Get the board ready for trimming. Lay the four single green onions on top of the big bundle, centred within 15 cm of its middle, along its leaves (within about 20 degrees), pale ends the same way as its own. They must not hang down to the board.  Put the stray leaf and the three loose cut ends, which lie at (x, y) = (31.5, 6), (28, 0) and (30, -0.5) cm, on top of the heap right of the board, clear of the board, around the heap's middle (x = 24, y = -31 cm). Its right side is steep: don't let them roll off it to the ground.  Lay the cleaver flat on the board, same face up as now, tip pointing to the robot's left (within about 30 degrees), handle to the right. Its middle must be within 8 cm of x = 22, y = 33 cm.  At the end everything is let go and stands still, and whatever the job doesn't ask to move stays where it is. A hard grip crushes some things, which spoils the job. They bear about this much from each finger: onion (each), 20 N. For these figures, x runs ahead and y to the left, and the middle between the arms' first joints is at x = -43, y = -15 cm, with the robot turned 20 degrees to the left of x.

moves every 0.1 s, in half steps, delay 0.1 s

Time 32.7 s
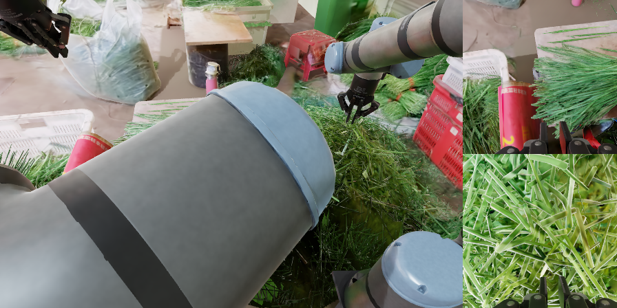C544 R604649439500600499583500445015 L411567388498588547600500503016

R492492504
R493494502
R496496502
R496496502
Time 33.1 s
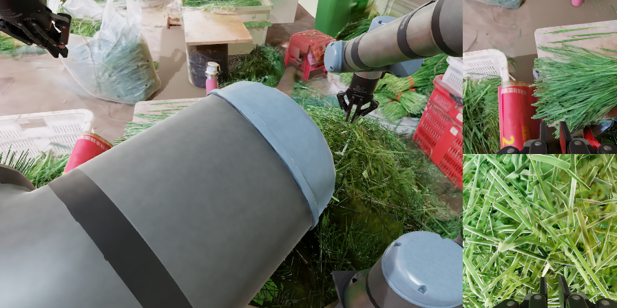C544 R604648440500600499583500445015 L411567388498588547600500503016

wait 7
L498500503
L493498512499506502500
L485496531495512504500
L475494554491522506500
L466496579488532509500
